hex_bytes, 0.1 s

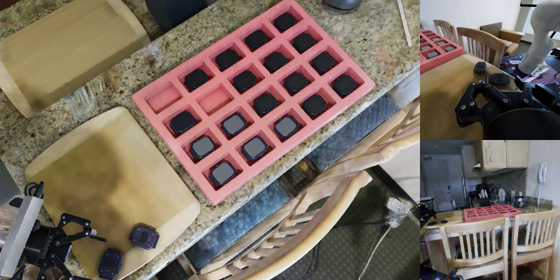R -227 795 35, 86 46 -23, -25 -1 -97, 77. Camera 848, 0 94 35, 100 0 0

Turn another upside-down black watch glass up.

7F68038198057FB7F8230
